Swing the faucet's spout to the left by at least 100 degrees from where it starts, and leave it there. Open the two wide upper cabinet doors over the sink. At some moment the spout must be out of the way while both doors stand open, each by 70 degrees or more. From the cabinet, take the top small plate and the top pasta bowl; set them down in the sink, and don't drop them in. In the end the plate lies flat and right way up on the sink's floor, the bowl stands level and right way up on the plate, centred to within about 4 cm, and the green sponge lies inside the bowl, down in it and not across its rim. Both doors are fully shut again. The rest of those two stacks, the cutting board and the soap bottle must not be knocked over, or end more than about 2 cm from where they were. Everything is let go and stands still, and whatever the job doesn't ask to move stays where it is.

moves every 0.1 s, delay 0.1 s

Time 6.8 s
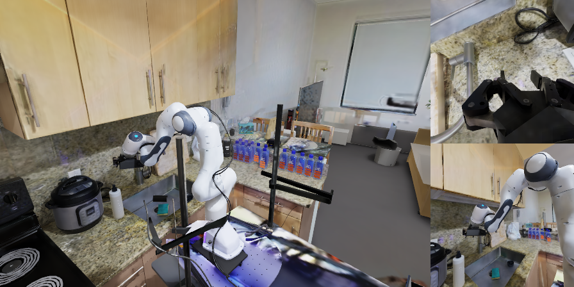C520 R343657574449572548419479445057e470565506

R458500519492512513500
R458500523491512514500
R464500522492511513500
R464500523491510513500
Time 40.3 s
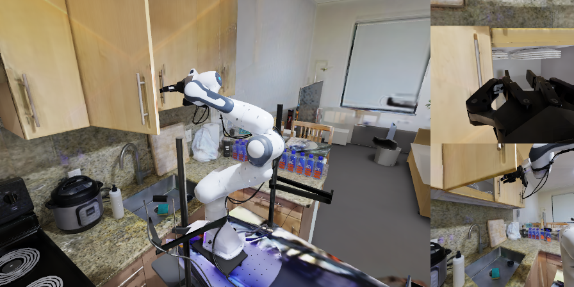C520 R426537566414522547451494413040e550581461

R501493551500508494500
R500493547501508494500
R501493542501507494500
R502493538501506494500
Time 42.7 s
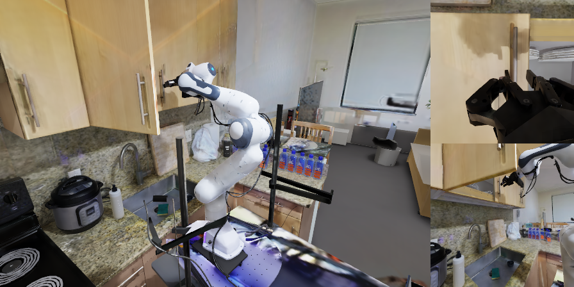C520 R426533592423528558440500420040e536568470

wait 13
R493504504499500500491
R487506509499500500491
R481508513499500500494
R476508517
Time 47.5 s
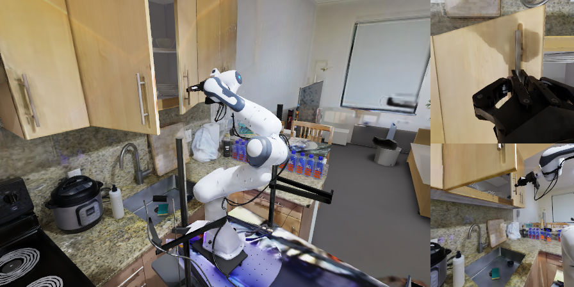C520 R460539585423524559439498421012e553586456

R555490512504505503490
R556490516504506503490
R557490518503506503490
R551490519503505502490
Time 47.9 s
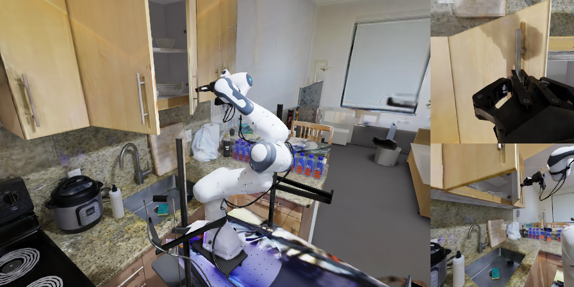C520 R475539586423520561438499422012e556592454

R549491521503505502490
R546491522502505501490
R534491519502505501514
R522491517501505500512
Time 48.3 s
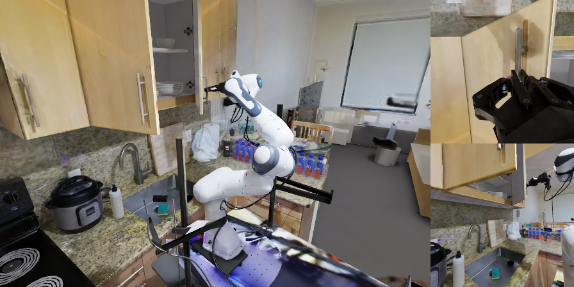C520 R488539589424518562437499423012e559595453

R511491514501504500512
R503494511501503499505
R500496510
R499497509
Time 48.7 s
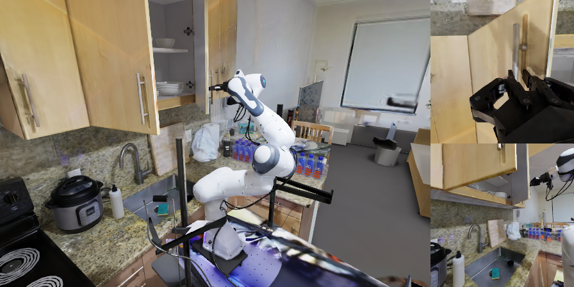C520 R490537590425517564435499424024e559595454

R499497507
R500498505
R501498502
R501499500
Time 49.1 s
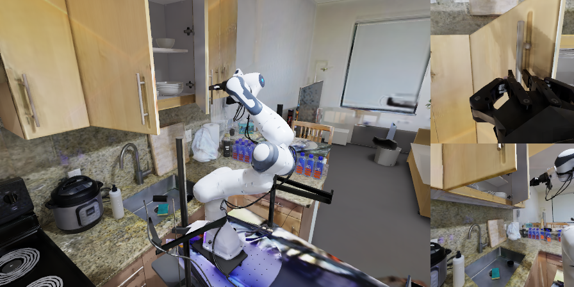C520 R490537592426518565434500425024e558593454

hold
R510498487500501501500
R519496476500503501500
R527495464500504501500
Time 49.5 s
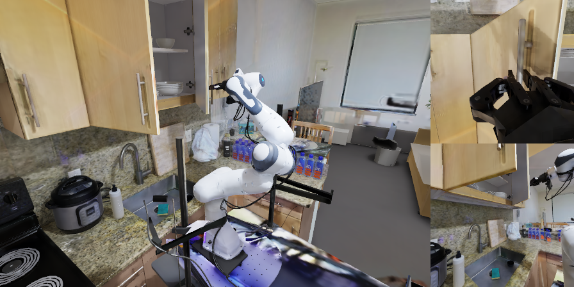C520 R491536592426517566434500425024e558594454

R523498465499503501500
R514502457498508500492
R504505452498512500492
R497509453498514500493
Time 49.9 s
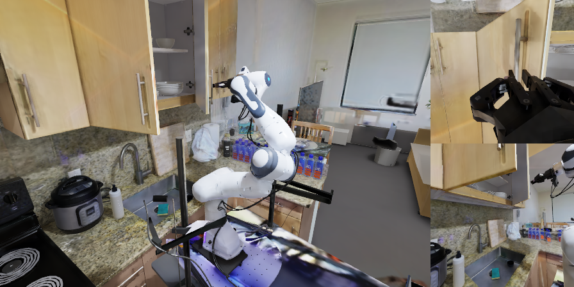C520 R498532584430515570429500429019e556597446

R485512455499518500492
R475513461499520500492
R473514470499518500492
R466513480499517500491
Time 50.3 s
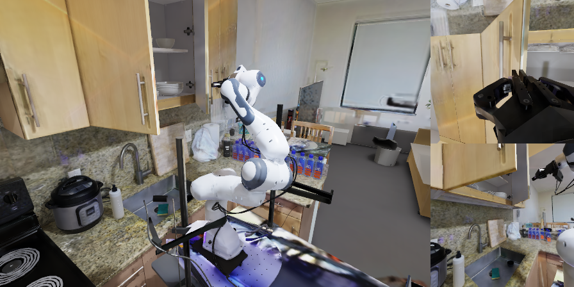C520 R494531572442516580419500441008e546600433

R463512489500516501492
R458510493500515502494
R469510497500511501500
R472509510499512501500
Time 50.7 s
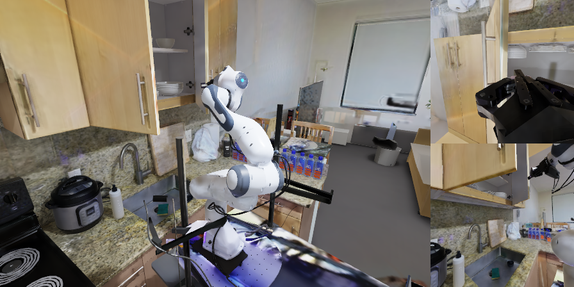C520 R482531567454515588412501453000e533599424

R474507522499513501500
R474506528499514502500
R485506539499514501500
R498507547499513501500
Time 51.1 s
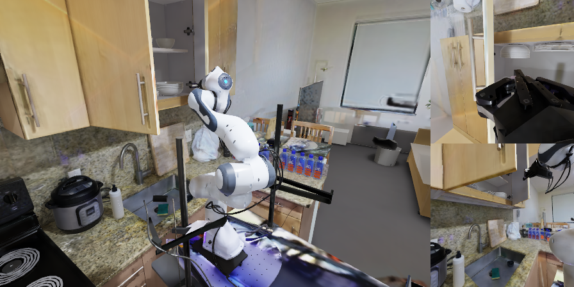C520 R473532571463514592407500463000e524594423

R507506539499510501500
R516504527498506501500
R522500514498504501500
R526498506498503500500
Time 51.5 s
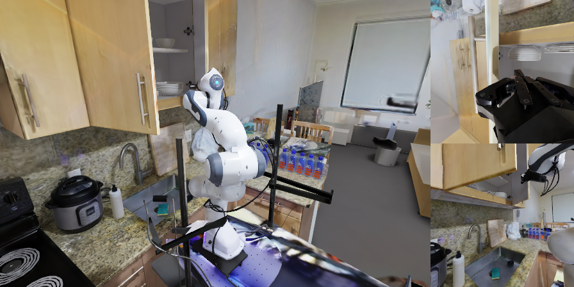C520 R473533581471515594404500470000e516587426

R528499503498503499500
R527502502496502498500
R526505502495502498500
R528505503493502497500
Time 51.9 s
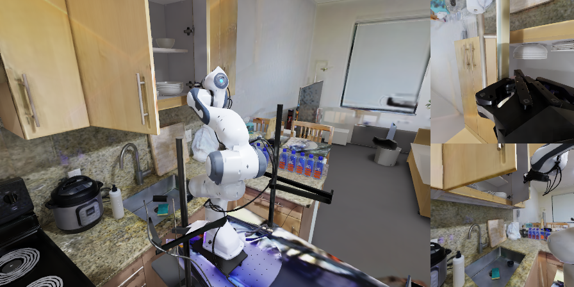C520 R481532583473516595404498473000e517586427

R530505504492503497500
R536505507491504496500
R541505511490504496500
R547505515489505496500
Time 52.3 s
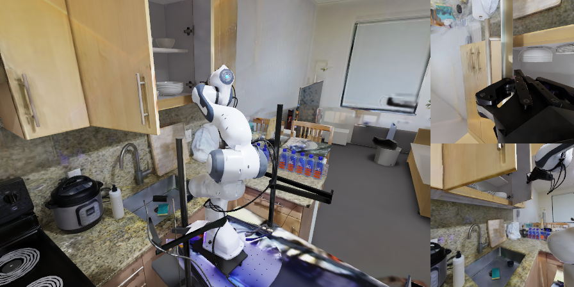C520 R489532584475522594403498475000e518585428

R550504518488505496500
R543504516490504496500
R541503518489504496500
R538503518489504496500
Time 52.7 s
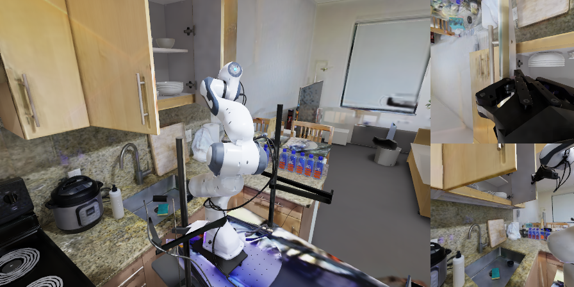C520 R501533589479530593402498478000e518581431

R536503518490504496500
R529502514492503497500
R524503512493503497500
R521503510493502497500
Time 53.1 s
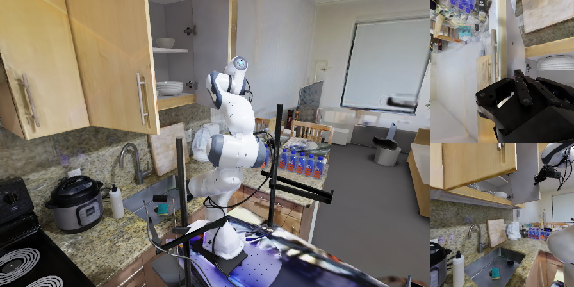C520 R510533594483537591402498482000e517577436

R519503507493502498500
R517503506494501498500
R514503504495501498500
R513503503495501498500
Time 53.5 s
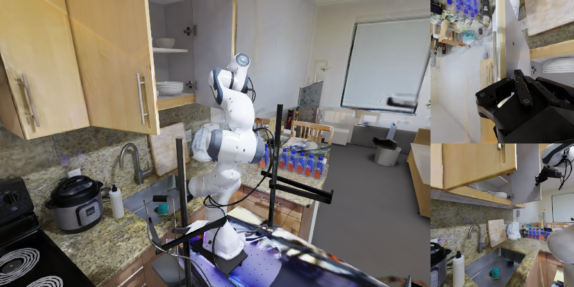C520 R514533597485541590401498484000e517574440

R512504503495501498500
R511504502495500498500
R511504502496500498500
R508504500496500498500
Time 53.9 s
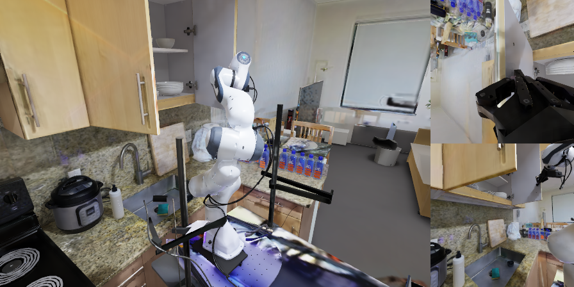C520 R517533599486543589401499485000e516572442

R505504499497500499500
R503503497
R502504496
R502504495
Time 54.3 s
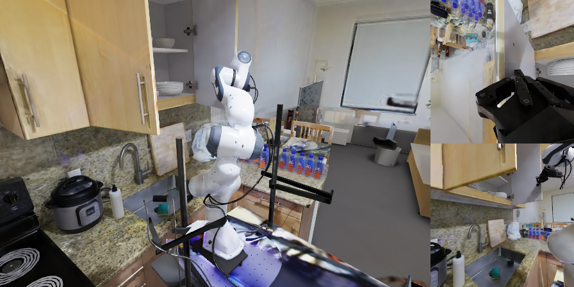C520 R518533600487544589401499486000e516571444

R502504495
R502503496
R502502497
R502502498
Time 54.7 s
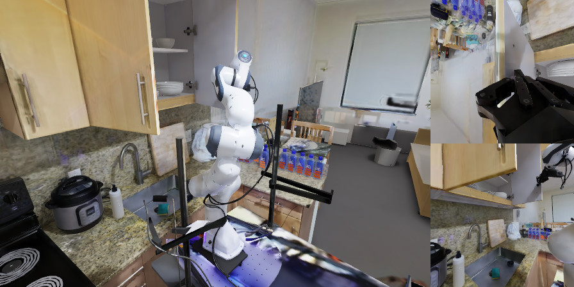C520 R519533599487545588401499485000e516571444

hold
hold
hold
hold
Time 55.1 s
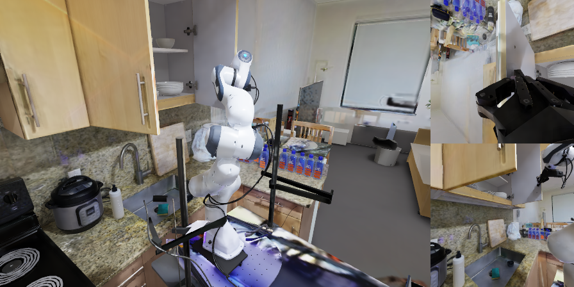C520 R519534599487546588401500485000e516571443

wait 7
R484500500496499502514
R469499500492499504509
R456497501489499506506
R464493503491501505500
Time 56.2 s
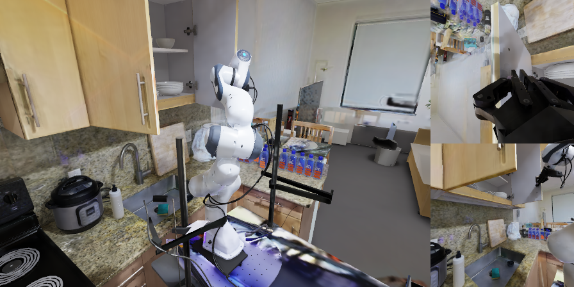C520 R514535598484549586401497483011e515571444

R464492506490502506500
R462493508489502507500
R457493508488503508500
R466493508491503506500
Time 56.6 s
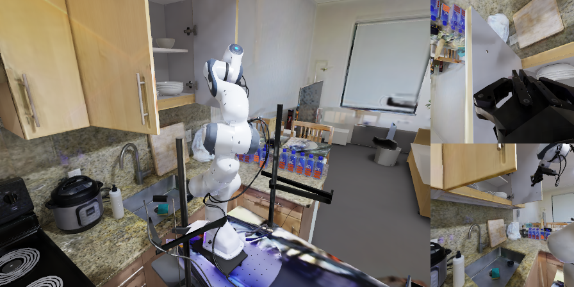C520 R501534598480558579402490483009e512568448

R465492508490503506500
R462493507489503507500
R456492506488503509500
R465492507491503507500
